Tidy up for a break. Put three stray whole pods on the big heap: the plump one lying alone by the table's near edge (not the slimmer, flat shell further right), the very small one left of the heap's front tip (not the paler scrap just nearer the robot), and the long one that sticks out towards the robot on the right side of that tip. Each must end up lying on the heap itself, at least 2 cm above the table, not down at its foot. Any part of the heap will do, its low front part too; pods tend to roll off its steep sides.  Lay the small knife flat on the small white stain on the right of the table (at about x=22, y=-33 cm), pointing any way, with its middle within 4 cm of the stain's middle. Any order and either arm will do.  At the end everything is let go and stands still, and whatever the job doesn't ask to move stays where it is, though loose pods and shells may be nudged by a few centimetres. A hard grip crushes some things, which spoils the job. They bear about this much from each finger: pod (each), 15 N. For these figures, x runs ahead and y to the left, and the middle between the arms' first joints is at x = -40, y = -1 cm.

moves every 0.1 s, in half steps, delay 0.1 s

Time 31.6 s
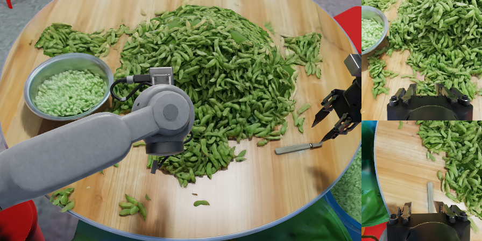C555 R587693376465594494479499598046e618599294 L494680370497587550600499508036e419609288

hold
hold
hold
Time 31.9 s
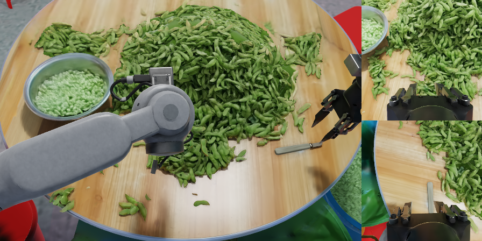C555 R587693376465594494479499598046e618599294 L494680370497587550600499508036e419609288

done
